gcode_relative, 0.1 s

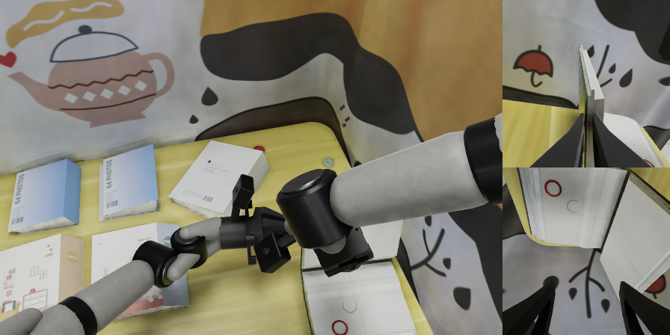R 303 -135 207, 2 -38 -92, 100 6 -1, 54. L 395 -97 132, -16 -99 4, -94 16 30, 7. Camera 31 66 791, 61 -13 -78, -21 -98 0

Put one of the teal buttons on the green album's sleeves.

T1 G91 G1 X0.3 Y0.3 Z3.9 A0.1 B0.2 C-0.2 S60.8
T2 G91 G1 X0.0 Y0.0 Z0.0 A0.0 B0.0 C0.0 S2.2
